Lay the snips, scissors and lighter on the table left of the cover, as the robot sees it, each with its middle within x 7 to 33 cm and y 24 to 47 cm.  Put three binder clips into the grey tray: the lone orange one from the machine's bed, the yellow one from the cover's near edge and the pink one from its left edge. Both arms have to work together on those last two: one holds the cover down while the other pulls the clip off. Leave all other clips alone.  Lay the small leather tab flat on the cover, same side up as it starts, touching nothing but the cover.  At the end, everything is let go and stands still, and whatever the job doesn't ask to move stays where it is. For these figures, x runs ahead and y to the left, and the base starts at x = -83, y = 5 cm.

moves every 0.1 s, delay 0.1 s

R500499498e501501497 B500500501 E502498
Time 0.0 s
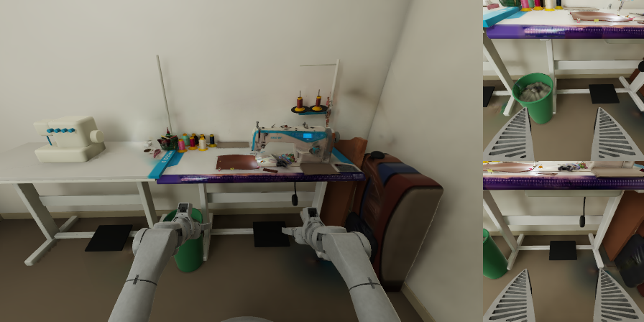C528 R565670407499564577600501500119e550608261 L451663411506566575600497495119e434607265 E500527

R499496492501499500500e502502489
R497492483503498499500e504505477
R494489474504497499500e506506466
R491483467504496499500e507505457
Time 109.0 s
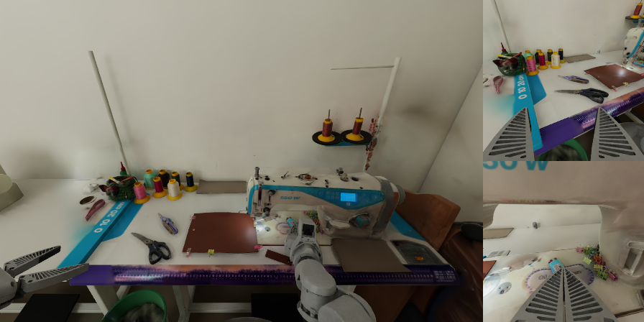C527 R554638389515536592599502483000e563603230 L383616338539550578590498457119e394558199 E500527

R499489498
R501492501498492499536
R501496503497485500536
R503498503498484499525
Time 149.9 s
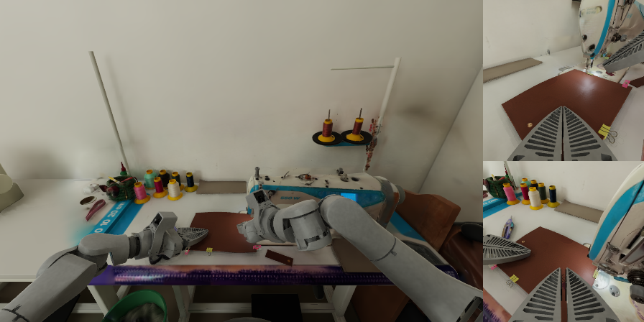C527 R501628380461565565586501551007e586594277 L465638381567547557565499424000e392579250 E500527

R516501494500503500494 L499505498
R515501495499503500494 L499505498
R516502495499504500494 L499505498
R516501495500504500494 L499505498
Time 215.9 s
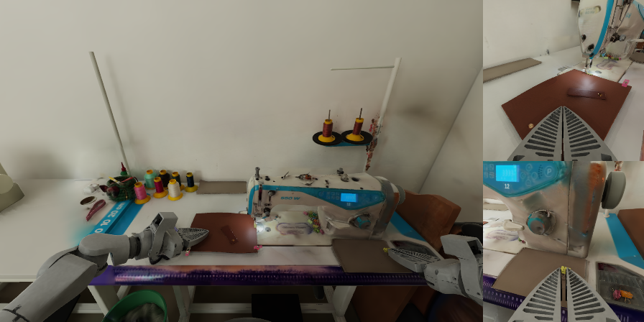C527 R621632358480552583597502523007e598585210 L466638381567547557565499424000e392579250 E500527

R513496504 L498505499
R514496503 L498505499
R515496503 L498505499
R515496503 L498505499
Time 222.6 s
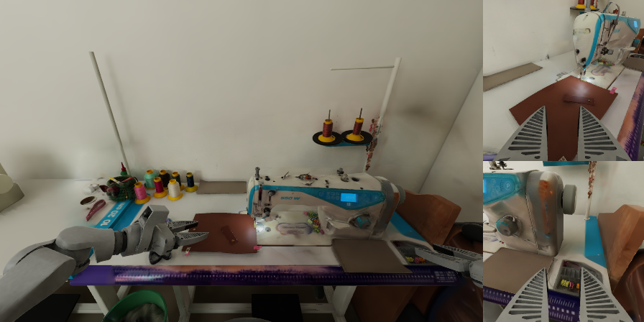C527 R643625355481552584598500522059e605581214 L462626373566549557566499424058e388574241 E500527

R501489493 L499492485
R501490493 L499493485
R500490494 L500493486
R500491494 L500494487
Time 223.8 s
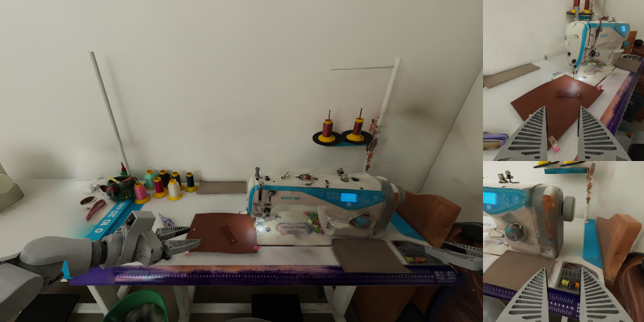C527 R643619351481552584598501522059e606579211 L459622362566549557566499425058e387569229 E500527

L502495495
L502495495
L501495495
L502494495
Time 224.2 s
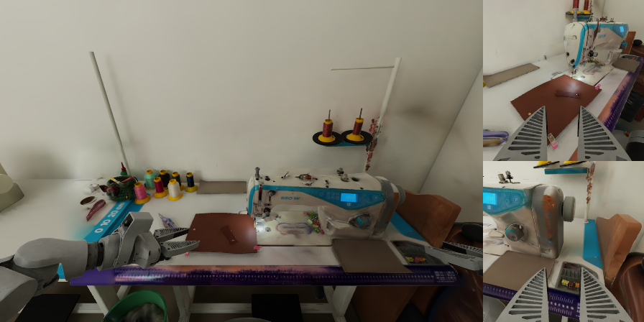C527 R643619351481551584598501522059e606579211 L458621360566549557566499425058e387569227 E500527

L502494495
L502495495
L502495495
L502494496
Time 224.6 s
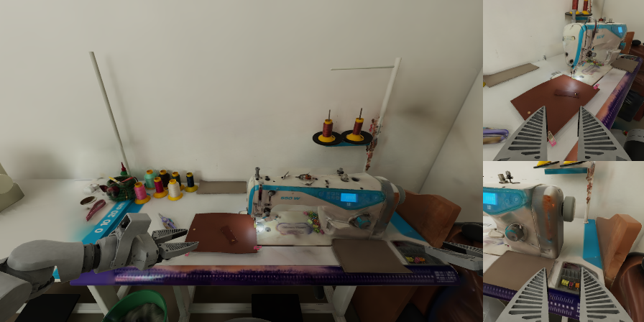C527 R643619351481551584598501522059e606579211 L458620358566549557566499425058e387568225 E500527

L502494496
L501495495
L501495496
L503495498
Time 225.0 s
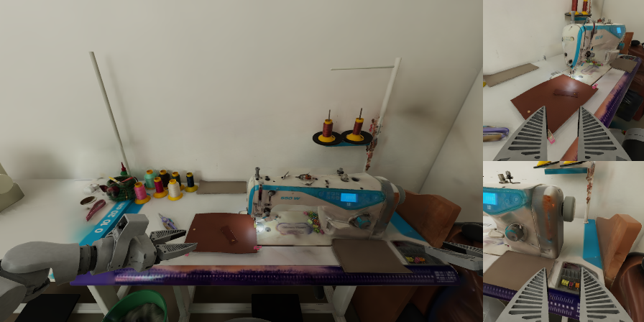C527 R643619351481551584598501522059e606579211 L457620357566549557566499425058e387568224 E500527

L503495499
L503496500
L503496500
L503496500
L502497500
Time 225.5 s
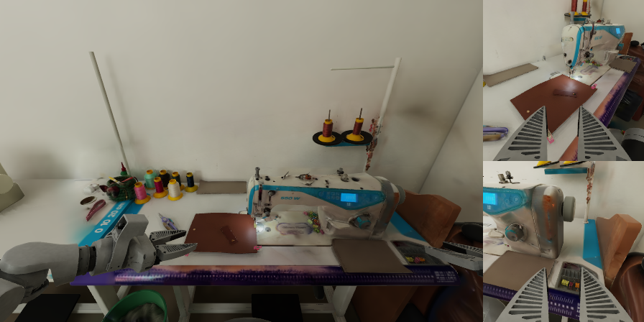C527 R643619351481551584598501522059e606579211 L458619357566549557565499424058e387568224 E500527

L501498500
hold
hold
hold
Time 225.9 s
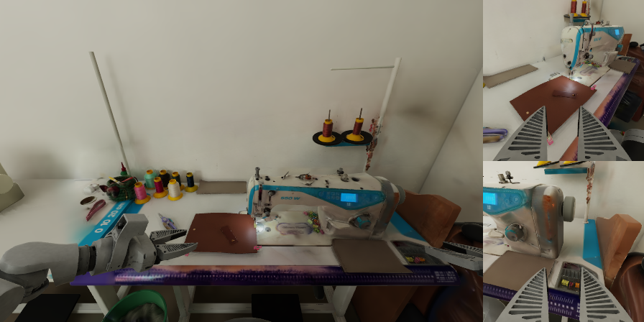C527 R643619351481551584598501522059e606579211 L458619357567548557565499424058e387568224 E500527

hold
hold
hold
hold
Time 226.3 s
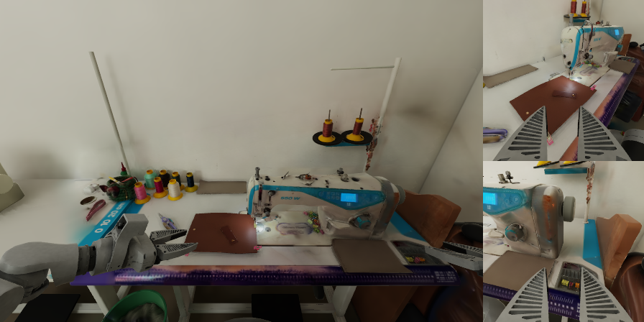C527 R643619351481551584598501522059e606579211 L458619357567548557565499424058e387568224 E500527

hold
hold
hold
hold
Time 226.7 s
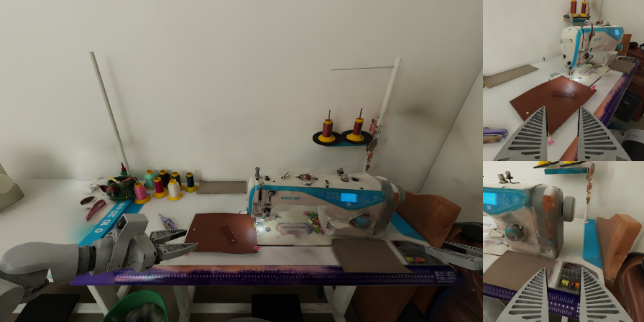C527 R643619351481551584598501522059e606579211 L458619357567548557565499424058e387568224 E500527

hold
hold
hold
hold
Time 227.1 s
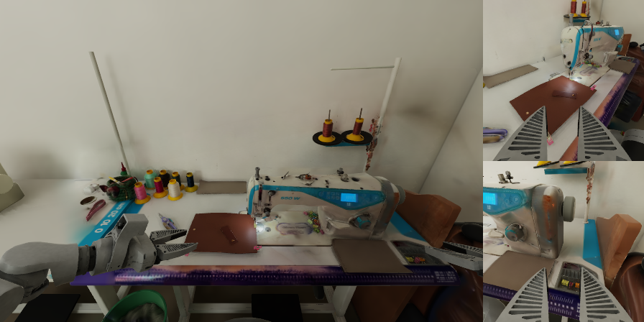C527 R643619351481551584598501522059e606579211 L458619357567548557565499424058e387568224 E500527

done
